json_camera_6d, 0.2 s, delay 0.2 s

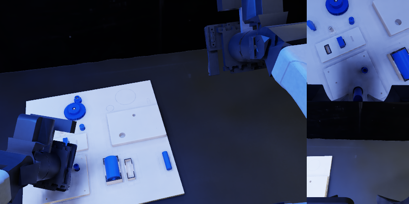R 168 -79 698, -15 -14 98, 98 -15 13, 74. L -216 187 714, 10 15 98, 98 15 -13, 34. Camera 725, 0 -62 -78
{"right": {"position": [0.168, -0.079, 0.698], "rotation": [-0.132, -0.978, -0.164, 0.980, -0.153, 0.126], "gripper": 0.074}, "left": {"position": [-0.216, 0.187, 0.714], "rotation": [0.166, -0.977, 0.133, 0.981, 0.149, -0.127], "gripper": 0.034}}

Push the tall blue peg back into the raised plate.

{"right": {"position": [0.167, -0.079, 0.698], "rotation": [-0.132, -0.978, -0.162, 0.980, -0.154, 0.127], "gripper": 0.074}, "left": {"position": [-0.216, 0.194, 0.722], "rotation": [0.163, -0.976, 0.142, 0.981, 0.146, -0.127], "gripper": 0.034}}
